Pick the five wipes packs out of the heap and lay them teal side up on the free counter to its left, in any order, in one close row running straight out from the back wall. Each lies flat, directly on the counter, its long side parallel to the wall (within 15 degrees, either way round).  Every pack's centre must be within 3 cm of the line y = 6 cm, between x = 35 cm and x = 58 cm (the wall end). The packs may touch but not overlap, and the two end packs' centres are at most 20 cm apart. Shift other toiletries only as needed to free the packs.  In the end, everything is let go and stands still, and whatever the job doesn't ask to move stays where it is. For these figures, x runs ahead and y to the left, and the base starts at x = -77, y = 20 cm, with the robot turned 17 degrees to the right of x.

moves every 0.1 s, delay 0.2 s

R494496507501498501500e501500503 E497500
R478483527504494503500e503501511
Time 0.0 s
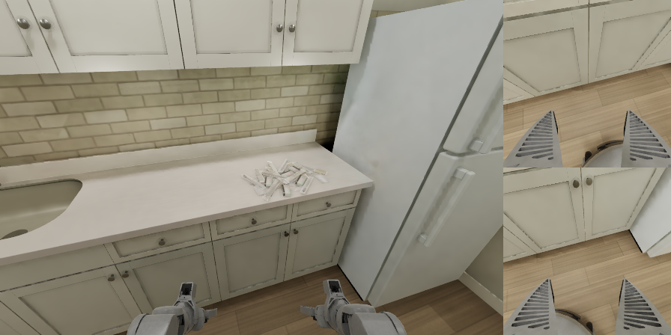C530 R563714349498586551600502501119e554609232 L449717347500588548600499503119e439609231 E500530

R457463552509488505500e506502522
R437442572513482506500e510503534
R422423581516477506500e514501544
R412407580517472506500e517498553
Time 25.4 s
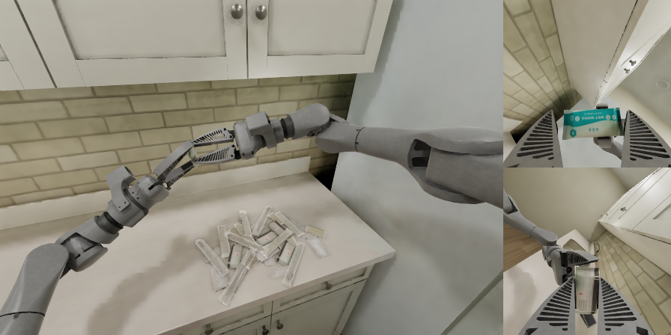C530 R459560374403519483474431567039e581549317 L461562380570458558514428432116e406597247 E500530

L500500500500500500490
L500500500500500500490
L500500500500500500490
L500500500500500500490
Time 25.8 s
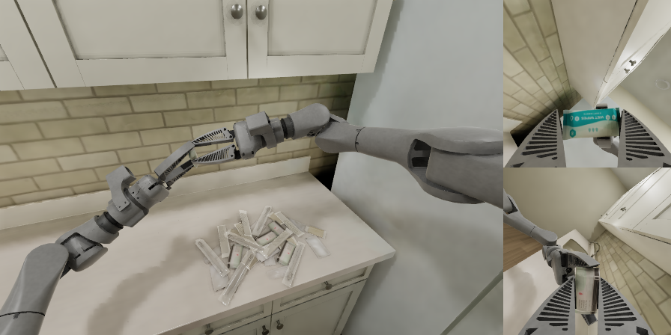C530 R459560374403519483474431567039e581549317 L461562380570458558514428432101e406597247 E500530

L500501500500500500490
L499501501500500500490
L499500501500500500495
L500500500500500500495
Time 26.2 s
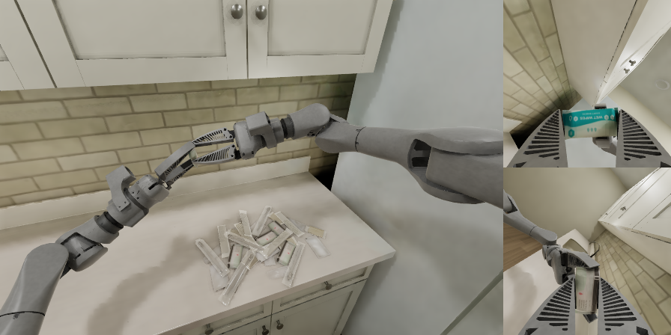C530 R459560374403520483474431567039e581549317 L461562380570458558513428432095e406597247 E500530

L500501500500500500495
L500501500500500500505
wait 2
R500499499500500500519
R500499499500500500519
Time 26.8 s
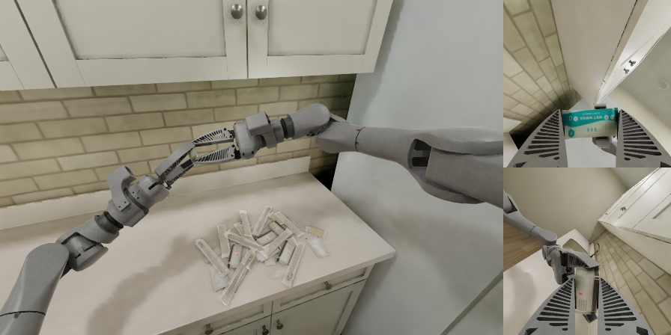C530 R459560374403520483474431567039e581549317 L461562380570458558513428432095e406597247 E500530

R501500500500500500512
hold
hold
hold
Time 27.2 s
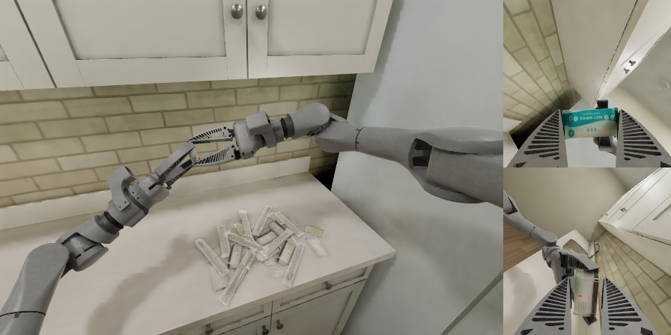C530 R459560374403519483474431567056e582549317 L461562380570458558513428432095e406597247 E500530

hold
R501500500 L499499500
R502499501 L498498500
R509492503 L493492498
R515484505 L488487497
R519479508 L487483495
R521478509 L487482495
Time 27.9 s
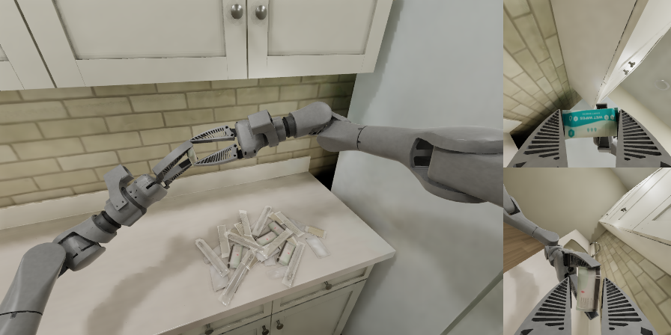C530 R462558374404520482473431567056e582548317 L459560380569458558514428432095e405596246 E500530

R513486506 L493489497
R504494504 L498496499
R500497501 L500497499
R500497501 L500497499
